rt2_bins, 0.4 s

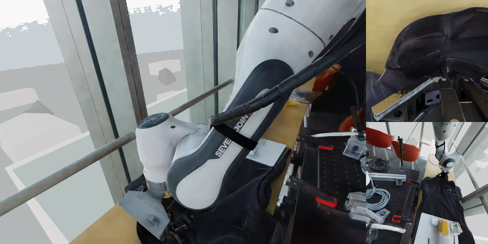R 581 375 22, 0 0 -100, 100 0 0, 9. Camera 322 596 508, 59 -69 -42, -78 -61 -9

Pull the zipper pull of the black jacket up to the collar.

0 128 128 128 128 128 128 157
